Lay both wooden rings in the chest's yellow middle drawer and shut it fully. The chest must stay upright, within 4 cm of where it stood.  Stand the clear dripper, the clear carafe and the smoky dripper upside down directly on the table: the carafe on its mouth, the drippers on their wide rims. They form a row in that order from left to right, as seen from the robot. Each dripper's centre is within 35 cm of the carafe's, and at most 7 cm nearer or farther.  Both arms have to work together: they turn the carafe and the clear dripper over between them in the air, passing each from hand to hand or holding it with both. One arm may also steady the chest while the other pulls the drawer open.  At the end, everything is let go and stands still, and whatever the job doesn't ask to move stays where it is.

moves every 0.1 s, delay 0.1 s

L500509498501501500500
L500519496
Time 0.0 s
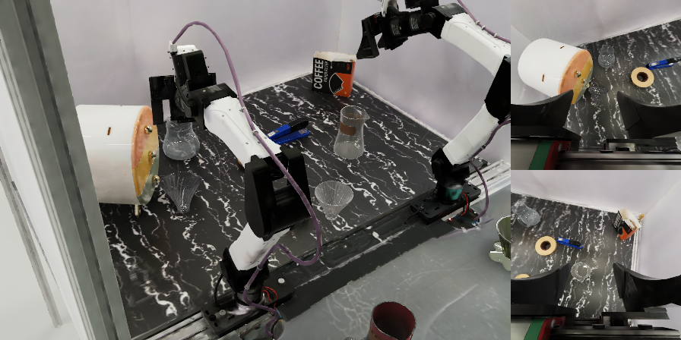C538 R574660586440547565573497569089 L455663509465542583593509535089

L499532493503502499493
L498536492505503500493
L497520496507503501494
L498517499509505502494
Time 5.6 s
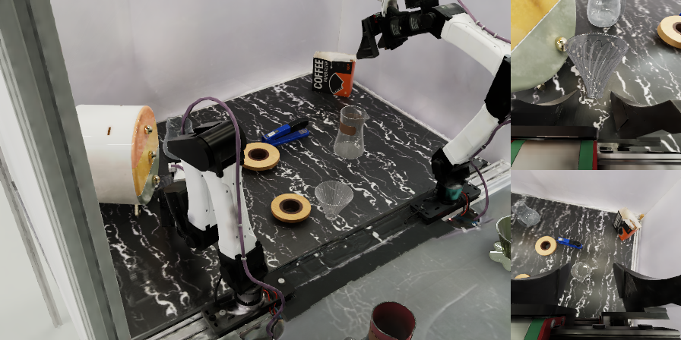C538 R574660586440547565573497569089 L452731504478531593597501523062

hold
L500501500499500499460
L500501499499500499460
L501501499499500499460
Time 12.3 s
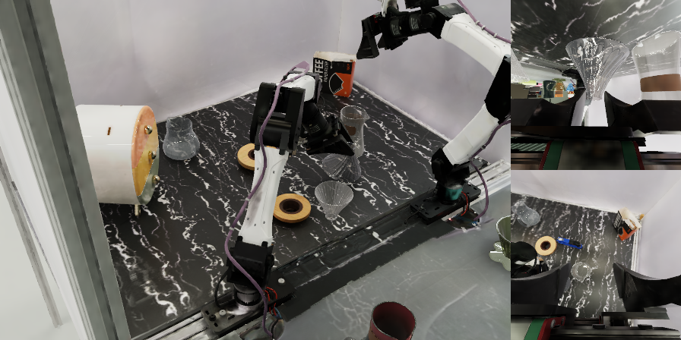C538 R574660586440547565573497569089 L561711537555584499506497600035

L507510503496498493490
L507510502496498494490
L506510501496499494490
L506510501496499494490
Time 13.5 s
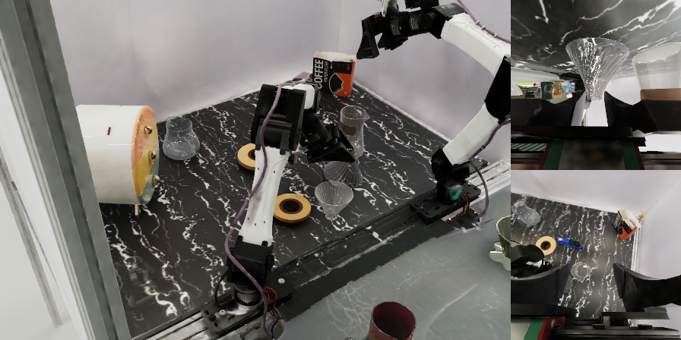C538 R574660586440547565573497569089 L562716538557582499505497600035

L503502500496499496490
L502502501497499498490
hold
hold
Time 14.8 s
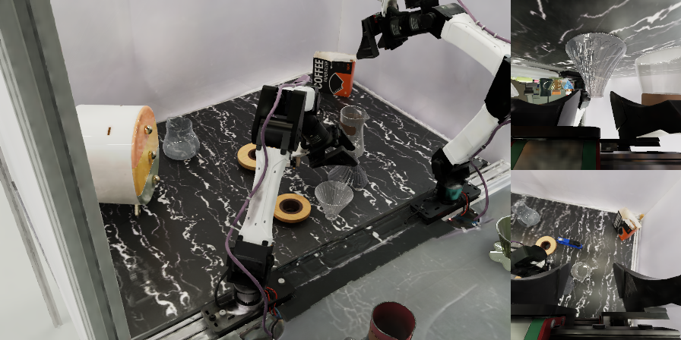C538 R574660586440547565573497569089 L564717538560580497505501600060

L489469500
L485462501502501501500
L478468504505504506500
L473474506508507511500
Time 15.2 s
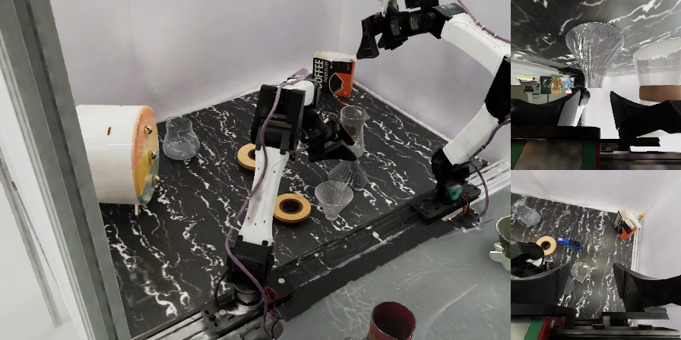C538 R574660586440547565573497569089 L562712538559580496505501600060

L469484508510510515500
L467498507510512519500
L464512507509513522500
L462519507508513524500
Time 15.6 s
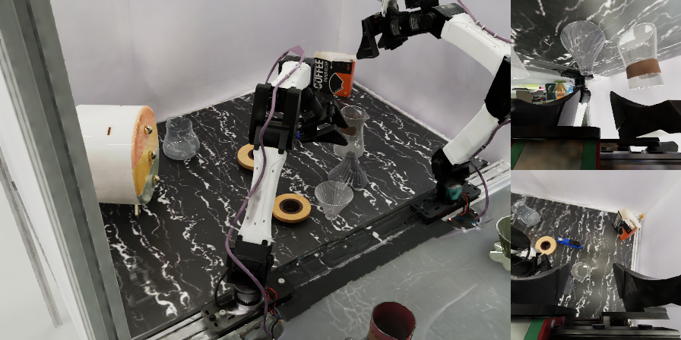C538 R574660586440547565573497569089 L556704543550587504513489599060

L461518508508513524500
L460513510510514524500
L460511511511514524500
L459511511511514525500
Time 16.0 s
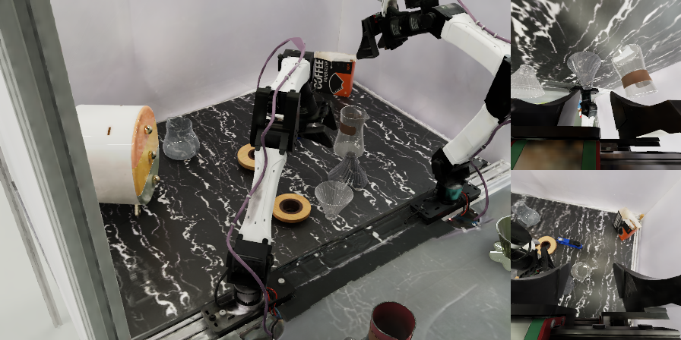C538 R574660586440547565573497569089 L548707547531595508527483595060

L460511512511514525500
L460511515511514525500
L460510516511514525500
L460509518512514525500
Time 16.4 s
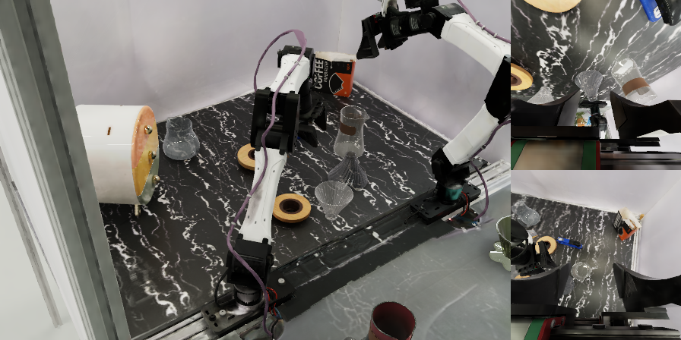C538 R574660586440547565573497569089 L539708550513598516542480588060

L460508519513514525500
L460507522514514525500
L460503522515514525500
L460493524518514524500
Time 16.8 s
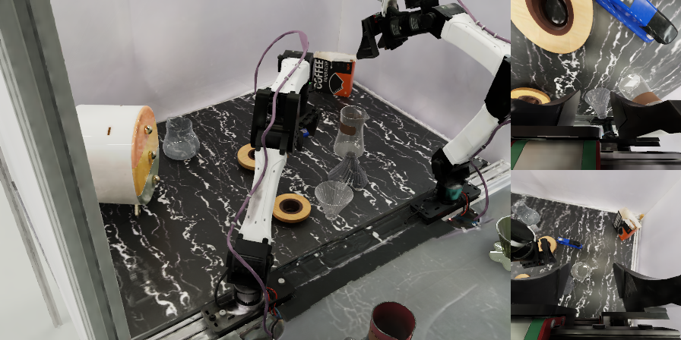C538 R574660586440547565573497569089 L531715553494597522558485580060

L461484527520515523500
L461477529522515523500
L462474532523514523500
L461477531523514523500
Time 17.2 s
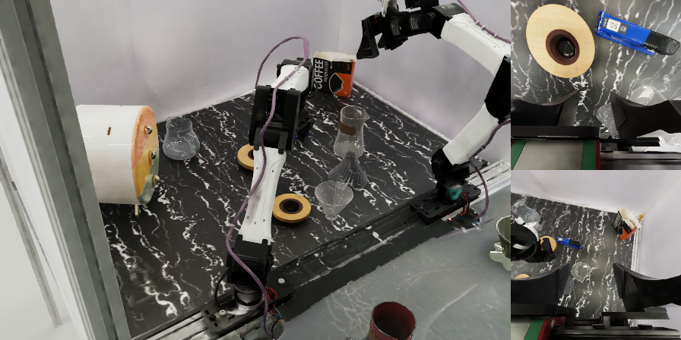C538 R574660586440547565573497569089 L522718556480592533571490569060

L461478532522513524500
L462478531522513523500
L469475529519509518500
L475478525517506513500
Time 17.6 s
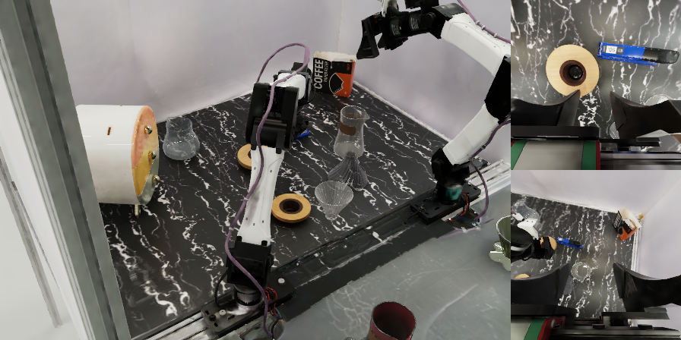C538 R574660586440547565573497569089 L514720560469583547582497558060

L481480522515504510500
L484484517513502508500
L486486514511501506500
L487484514511501505500
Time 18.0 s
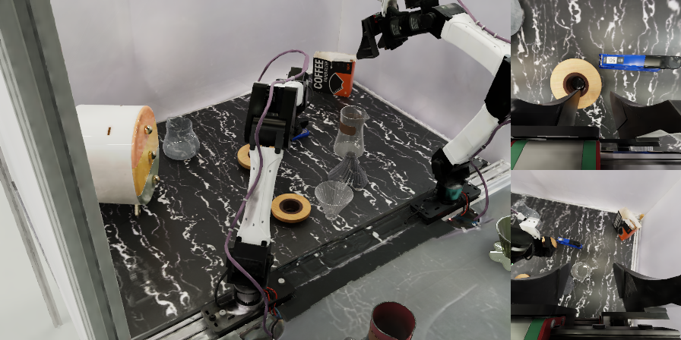C538 R574660586440547565573497569089 L511722563466577554585500553060

L487485513510500505500
L486486511510500505500
L486486510510500505500
L487484509509499504500
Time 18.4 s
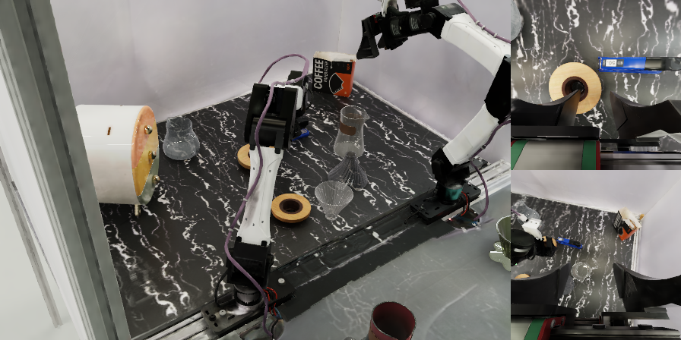C538 R574660586440547565573497569089 L510724564466575557586501551060

L488480509508499503500
L489476511509498502500
L489476510509498502500
L489476509508498502500
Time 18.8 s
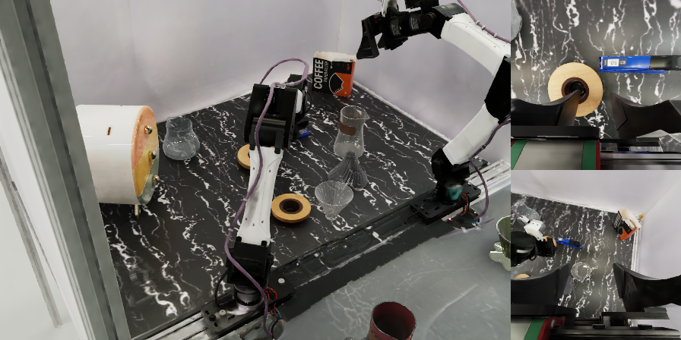C538 R574660586440547565573497569089 L510725564465574557587502550060

L490477509508498502500
L491479507507498502500
L494484505505499502500
L497493502
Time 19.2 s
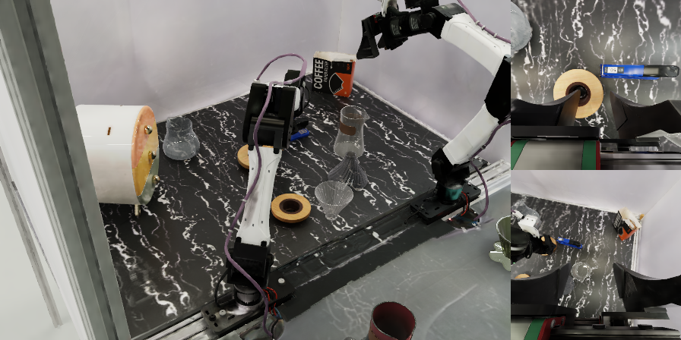C538 R574660586440547565573497569089 L508720566463570561586500551060

L500502499
L500507498
L501507497
L501505499
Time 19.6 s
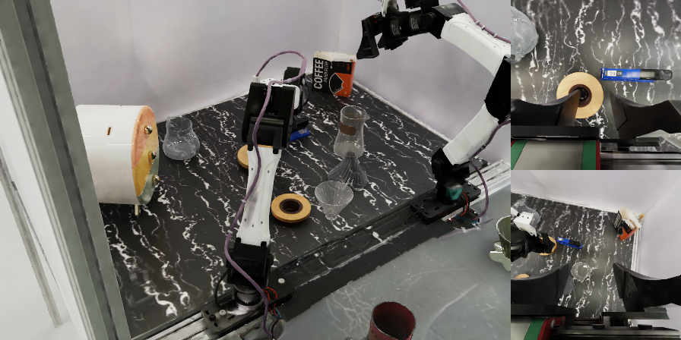C538 R574660586440547565573497569089 L507718567462568563586500551060

L501505499
L501505499
L501505499
L501505499
L501504499
L501504499
L501504499
L501504499
L501504499
L501504499
L501504499
L501504499
L501511500
L501519499
L501525499
L501525500
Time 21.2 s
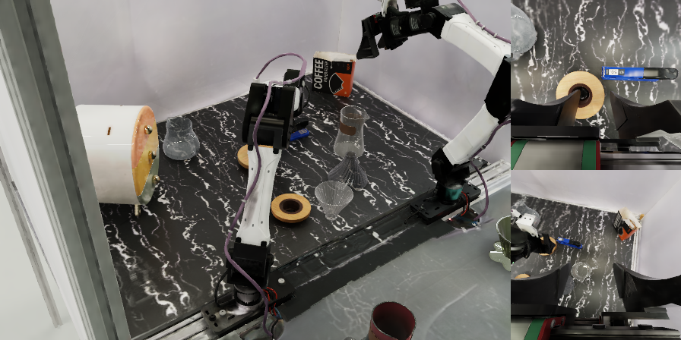C538 R574660586440547565573497569089 L507721566462569561586501551060

L502520503
L503510505503500498500
L503506506504500498500
L503505506504500498500
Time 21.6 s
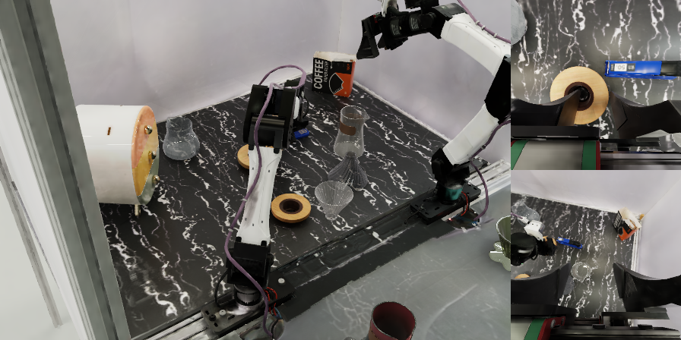C538 R574660586440547565573497569089 L506728565462571560586503551060

L503507505503500498500
L503510504
L502511503
L502510502
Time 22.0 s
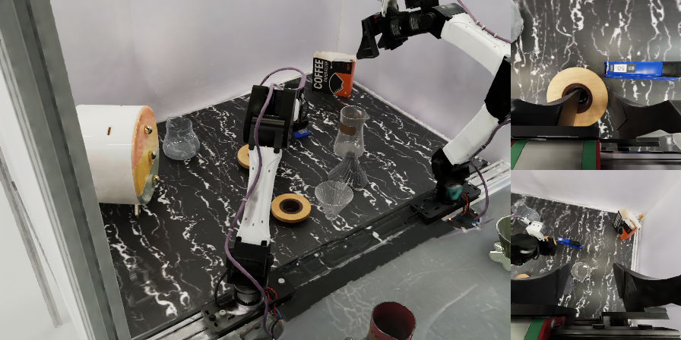C538 R574660586440547565573497569089 L506730565462570560586502551060

L503506503503500499500
L503503504503500498500
L503500504503500498500
L503500504503500499500
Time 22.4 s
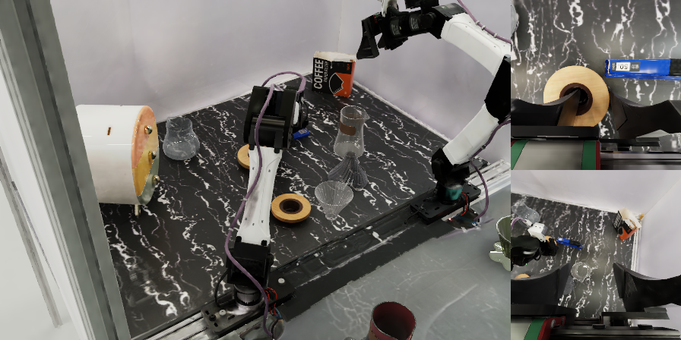C538 R574660586440547565573497569089 L506732565462570560586502551060

L503500503
L502501503
L502501502
L502500502
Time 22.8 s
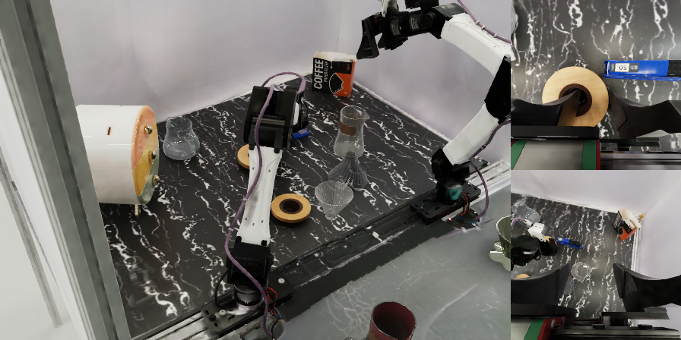C538 R574660586440547565573497569089 L506732566462569561586501551060

L502499501501500499460
L502500500500500499460
L502500500500500499460
L501501498499500500460
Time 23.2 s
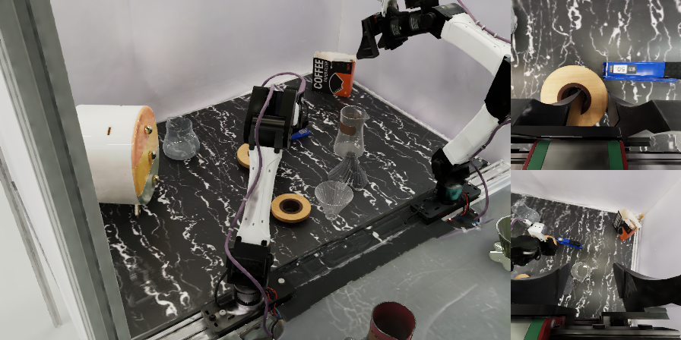C538 R574660586440547565573497569089 L507732566462568563586500552044

L501501498499500500460
L500501498499500500460
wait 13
R488504493503497500500 L498490493
R476508486506495500500 L496479487
R464512480510492500494 L493470482499501499490
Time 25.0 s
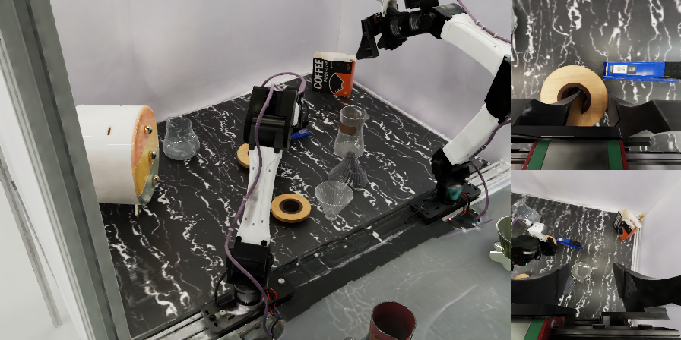C538 R573661585440548564572496570089 L507732566462569562586500552044

R460509479512492501494 L490460480501503499490
R464502485514495503495 L489453487505503498490
R465498488515496504500 L485445493509504497490
R464499488516496504500 L481441497512506496490
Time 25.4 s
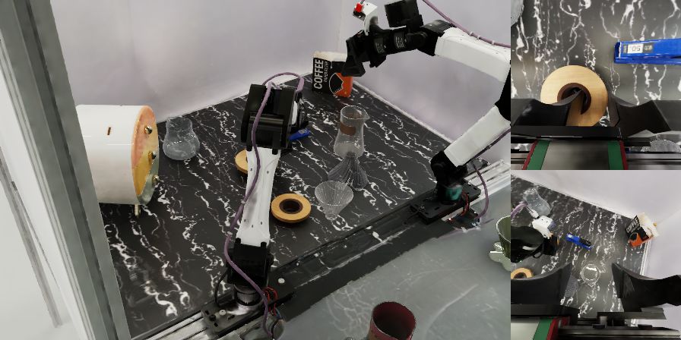C538 R561668576433545559562490578084 L505729556465574557587503550044

R462499486516495504500 L479443496512508496490
R472496491513497504500 L484451501512507497490
R472496492514497504492 L485450503513508497490
R469498492514497504492 L486449501514510496490
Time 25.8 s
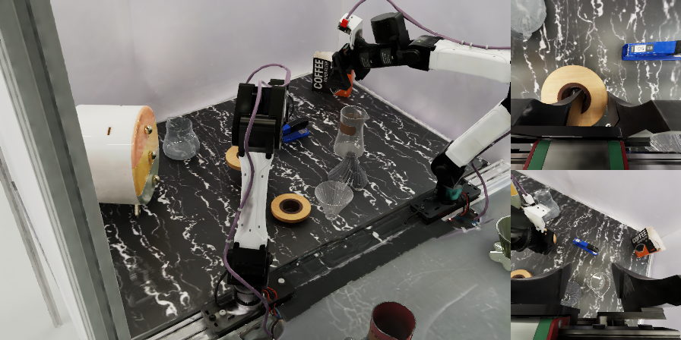C538 R550670570428538558556483581083 L500721550471575559588497547044

R462505486514495503494 L482446496514511496490
R469504489511496502500 L483447502515509497490
R469502491512497502500 L483443504516510497490
R468500490513496503500 L484446500515511497490
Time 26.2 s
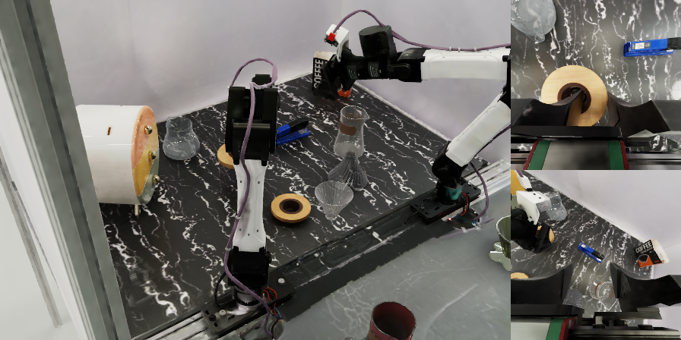C538 R540674565424533556550475583076 L495713545478575563590491542044

R462503484515494503500 L481447494514513496490
R470504487512496502500 L483452497513510498490
R470503488512496503493 L484450496514511498490
R468499488513496504493 L486451494513513498490
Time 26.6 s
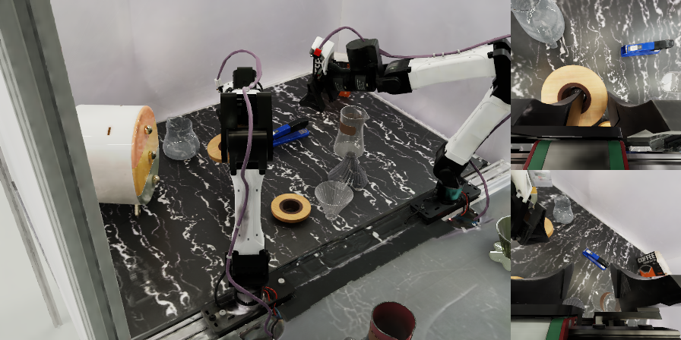C538 R530677559420528553544467584075 L489704541487572568592484536044

R462502483514494504494 L483451488512514497490
R470503486511495503500 L485455493512511498490
R470503486512495503500 L486453492513512498490
R469500486512495504500 L488452491513513498490
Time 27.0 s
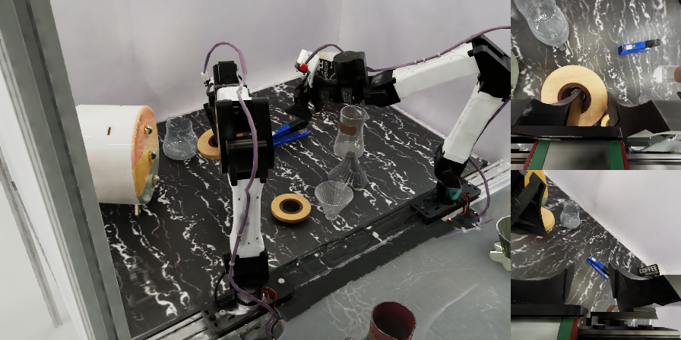C538 R520681554416523549538459583069 L484697536495571571593477529044

R462501480514493504500 L484449488513514497490
R469501483511494503500 L486451492513512499490
R469497484511494505493 L487446494515513500490
R466491484512494507493 L488443494516515500490
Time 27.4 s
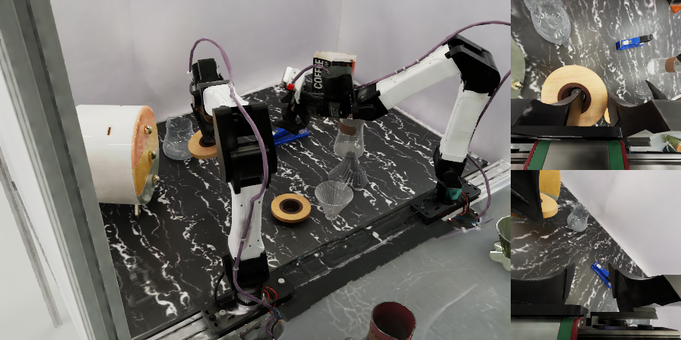C538 R511687549413521545530451582068 L479692529505570571593470523044

R459491480513493507494 L484439490516515499490
R465490482511494506500 L485444493516513501490
R465489482511494507500 L490447493516513501490
R464486483512494508500 L494451493515514501490
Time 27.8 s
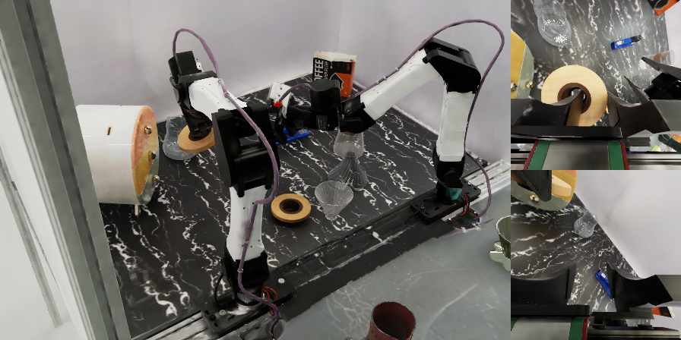C538 R502691544410518540524443579062 L474683525513566574592465516044

R457489479513492508500 L491450491515514501490
R465491481511494506500 L490454495515511502490
R466492480511493505492 L492458497514511503490
R464490478511492506492 L495463497513511502490
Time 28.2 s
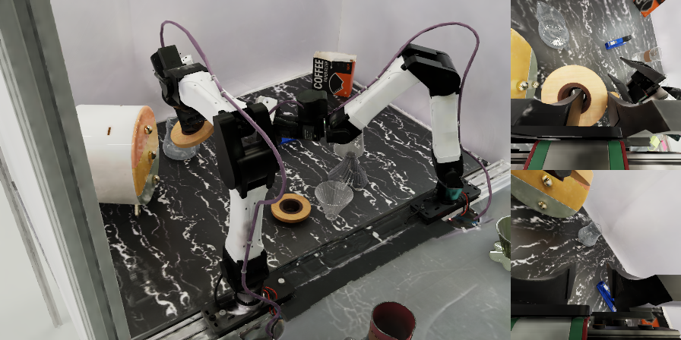C538 R492694539407513535520436574061 L471676521520563575591460509044

R457491475512490506494 L493462496512511502490
R466494478510492505500 L492466499512509503490
R466497476510491504500 L493471500511509503490
R465496475511490504500 L495475500510509503490
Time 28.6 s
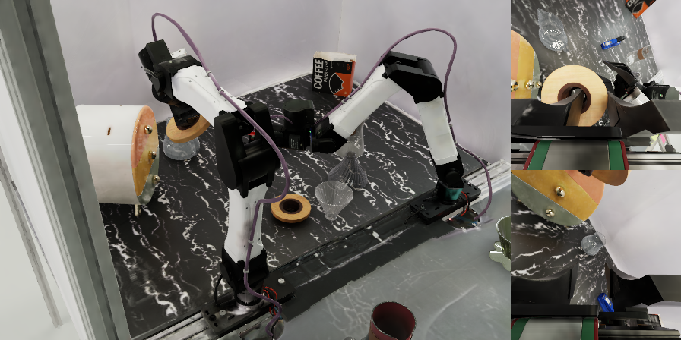C538 R482696534405509531516430569055 L469671518525560576591458503044

R457495471512489505500 L494474500511509503490
R466496474510490505500 L493475502511507503490
R466499473510490504493 L494476503511507504490
R465498473511490504493 L495476504511507504490
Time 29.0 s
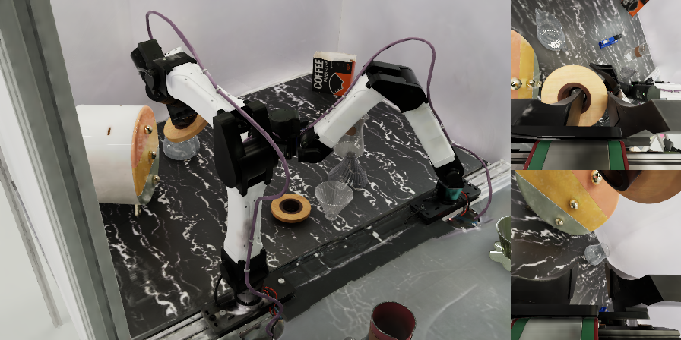C538 R472699529403507524511423564054 L468669516528559576590456500044

R458497471512489505494 L494476504511507504490
R467497473510490504500 L494477504511506504490
R468499474509490503500 L494478504511505504490
R470497477508491503500 L495479505510505504490
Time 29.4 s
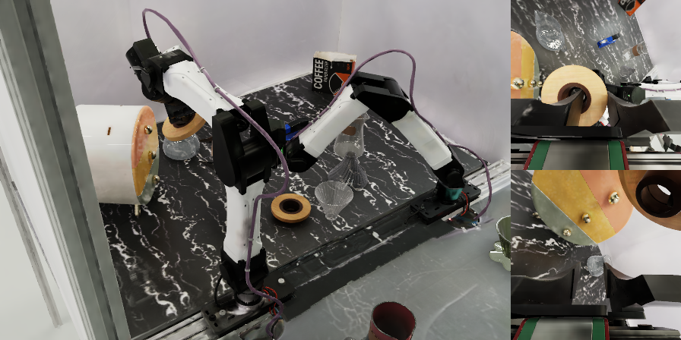C538 R462702524402504517507418557048 L467667515530558576590456498044

R467495479507492503500 L495479506510505504490
R473500480507493501500 L495478506511505504490
R477503483505494499500 L495480506511505504490
R481503486503495499500 L496480506511505505490
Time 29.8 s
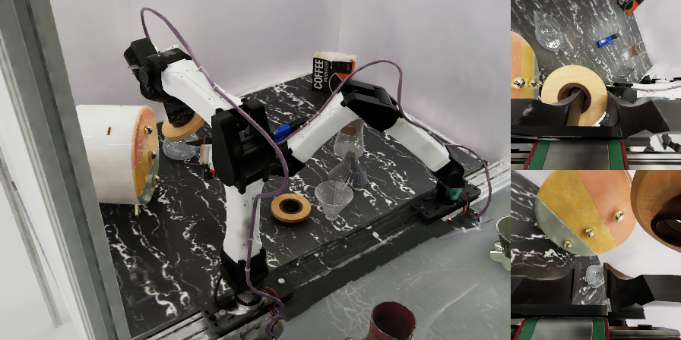C538 R453701521401500513507415552048 L467667515531558575589455497044

R483501489502496499500 L496481507510504505490
R485500490501497500500 L496481507510504505490
R486500491501497499500 L496481507510504505490
R487501491501497499500 L495480508510504505490
